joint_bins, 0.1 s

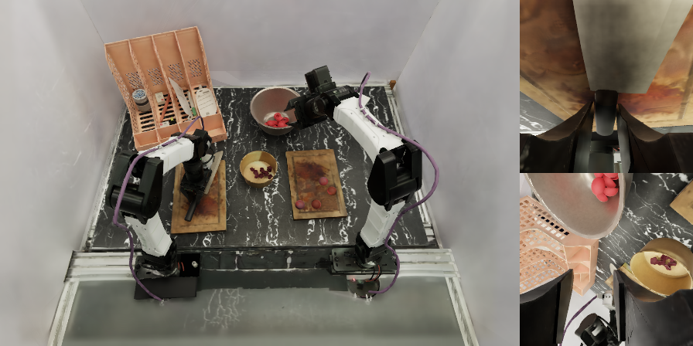R joints 21 103 93 -45 -2 89, 427 -100 204, 53 23 -82, -76 -31 -57, 41. L joints -18 101 60 -56 -1 -3, 220 233 39, -9 5 -99, -25 -97 -3, 22. Camera -203 23 971, 48 -1 -88, -4 -100 -1

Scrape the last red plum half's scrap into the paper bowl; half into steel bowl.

128 128 128 128 128 128 117 128 127 128 129 128 128 0
